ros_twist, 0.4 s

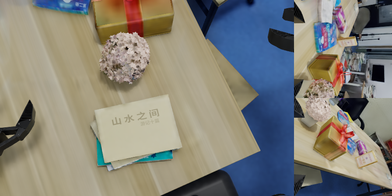R 402 -319 202, 70 60 -39, 41 -78 -46, 94. L 474 263 201, 70 -66 -27, -69 -73 -1, 94. Camera 216 58 901, 18 -7 -98, -38 -93 0

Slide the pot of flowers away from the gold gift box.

right_twist: {linear: {x: -0.132, y: 0.001, z: -0.095}, angular: {x: 0.65, y: 0.60, z: 0.40}}
right_gripper: {position: 0.094}
left_twist: {linear: {x: 0.010, y: -0.141, z: -0.108}, angular: {x: 0.00, y: 0.00, z: -0.88}}
left_gripper: {position: 0.094}
